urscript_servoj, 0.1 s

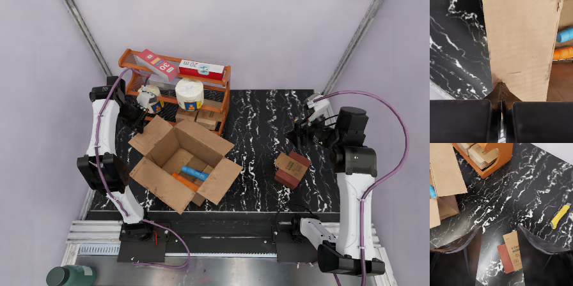R joints -6 59 82 -54 -36 -20, 263 -236 353, 74 52 -42, 58 -82 0, 44. L joints 8 105 111 -82 19 42, 360 324 217, 27 -29 -92, -61 -79 7, 0. Camera -159 2 975, 51 3 -86, 1 -100 -2
servoj([-0.0961, 1.0362, 1.4242, -0.9455, -0.6330, -0.3450]) # right
rq_move(128) # right
servoj([0.1312, 1.8344, 1.9395, -1.4318, 0.3234, 0.7361]) # left
rq_move(255) # left

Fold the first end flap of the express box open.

rq_move(130) # right
servoj([0.1109, 1.8466, 2.0150, -1.4875, 0.4346, 0.7566]) # left
